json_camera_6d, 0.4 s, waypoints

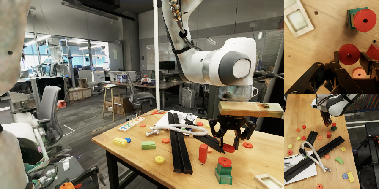R 298 175 484, 4 98 21, -97 -2 26, 36. Camera 375, -3 -98 -22
{"arm": {"position": [0.298, 0.175, 0.484], "rotation": [-0.259, 0.212, -0.942, -0.965, -0.018, 0.262], "gripper": 0.036}}

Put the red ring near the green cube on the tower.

{"arm": {"position": [0.263, 0.159, 0.437], "rotation": [-0.718, 0.170, -0.675, -0.696, -0.146, 0.703], "gripper": 0.000}}
